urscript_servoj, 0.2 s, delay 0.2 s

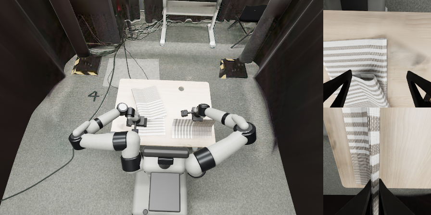R joints -93 57 -105 -109 23 33 -47, 353 -217 157, 0 -1 -100, 100 2 0, 10. L joints -38 78 -49 -131 -40 -46 -69, 299 184 129, -3 0 -100, 0 100 0, 89. Camera -177 27 1299, 47 0 -88, 3 -100 2
servoj([-1.6293, 0.9899, -1.8243, -1.9073, 0.4038, 0.5725, -0.8270]) # right
rq_move(226) # right
servoj([-0.6554, 1.3558, -0.8593, -2.2934, -0.6927, -0.7997, -1.2122]) # left
rq_move(2) # left

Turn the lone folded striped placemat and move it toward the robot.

servoj([-1.5521, 0.9315, -1.7893, -1.8174, 0.3974, 0.5600, -0.8035]) # right
rq_move(255) # right
servoj([-0.6786, 1.3502, -0.8766, -2.2854, -0.6967, -0.7956, -1.2057]) # left
